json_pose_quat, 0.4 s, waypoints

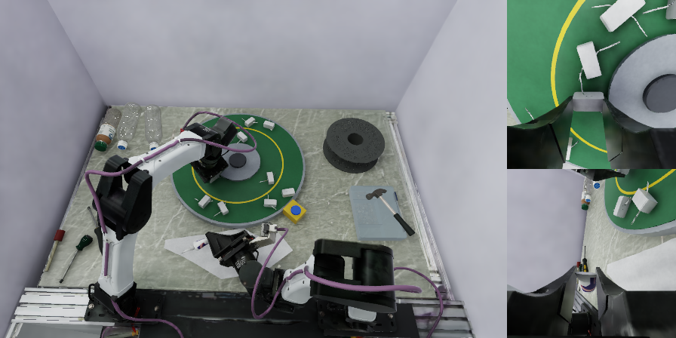R 169 71 115, 85 53 -9, 12 -35 -93, 26. L 395 110 58, 33 25 -91, 67 -74 4, 38. Camera -104 -44 867, 54 2 -84, 3 -100 0
{"right": {"position": [0.169, 0.071, 0.115], "rotation": [0.519, -0.701, 0.235, -0.429], "gripper": 0.026}, "left": {"position": [0.395, 0.110, 0.058], "rotation": [0.059, -0.909, -0.357, -0.207], "gripper": 0.038}}

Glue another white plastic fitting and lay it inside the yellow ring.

{"right": {"gripper": 0.020}, "left": {"position": [0.388, 0.119, 0.048], "rotation": [0.084, -0.910, -0.352, -0.202], "gripper": 0.000}}
